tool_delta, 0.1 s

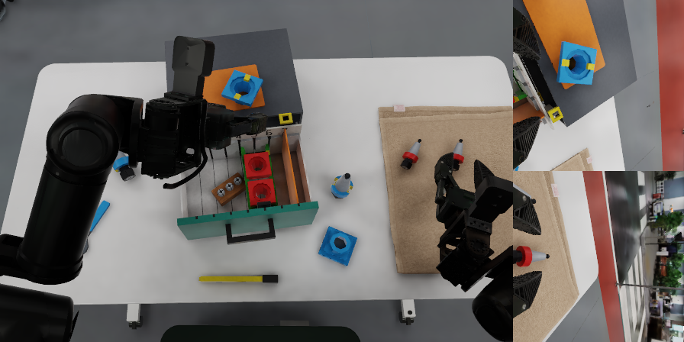R 420 763 346, 33 34 88, 93 0 -36, 45. L -32 641 387, 37 72 59, 92 -20 -34, 68. Camera 850, -1 92 39, 100 1 0

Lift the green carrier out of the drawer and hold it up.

R500500500500500500501 L480513493500489495482
